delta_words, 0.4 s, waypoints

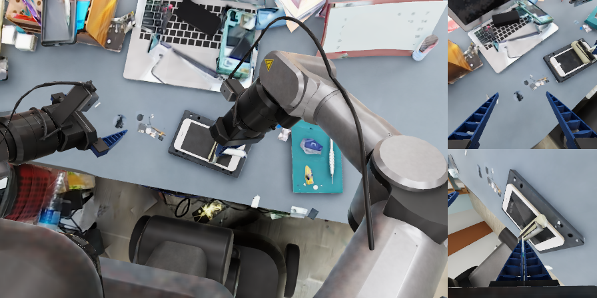R -112 805 88, -57 73 -37, 74 66 14, 2. L -358 765 169, 43 81 39, 67 0 -74, 100. Camera 863, -13 98 12, 99 13 0

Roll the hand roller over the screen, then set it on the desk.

R left 7 down 3 away 3 tipaway 0 close 2 L right 0 tipaway 0 open 1
